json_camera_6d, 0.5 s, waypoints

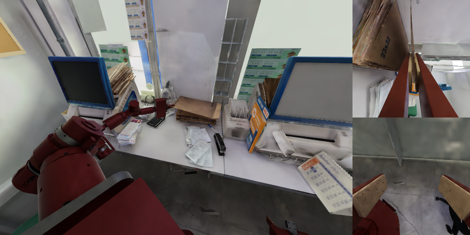R 457 471 529, 19 12 98, 98 9 -20, 74. L -25 -88 911, 89 -21 41, 7 -82 -57, 2. Base. Head 48 40. Camera 626, -4 -79 -61
{"right": {"position": [0.457, 0.471, 0.529], "rotation": [0.115, -0.989, 0.097, 0.976, 0.094, -0.197], "gripper": 0.074}, "left": {"position": [-0.025, -0.088, 0.911], "rotation": [-0.456, -0.531, 0.715, 0.069, -0.822, -0.566], "gripper": 0.002}, "base": [0.000, 0.000, 0.000], "head": [0.831, 0.701]}

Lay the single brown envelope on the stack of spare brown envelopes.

{"right": {"position": [0.457, 0.471, 0.529], "rotation": [0.116, -0.989, 0.095, 0.976, 0.095, -0.196], "gripper": 0.074}, "left": {"position": [-0.020, -0.077, 0.912], "rotation": [-0.454, -0.532, 0.715, 0.068, -0.820, -0.568], "gripper": 0.000}, "base": [0.000, 0.000, 0.000], "head": [0.831, 0.701]}
